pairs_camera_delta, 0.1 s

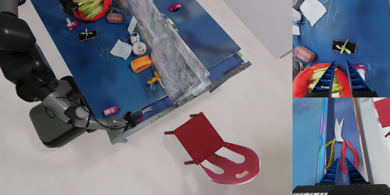R -89 163 1313, 35 -13 93, 46 89 -4, 21. L -559 -650 1300, 26 48 84, -89 46 1, 31. Camera 1320, 0 -28 -96

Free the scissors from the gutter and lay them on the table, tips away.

R: position x=+1 y=+1 z=+0 rotation rx=-0.2 ry=+0.0 rz=+0.1 grip=-1 | L: position x=+0 y=+0 z=+0 rotation rx=+0.0 ry=+0.0 rz=-0.1 grip=+1
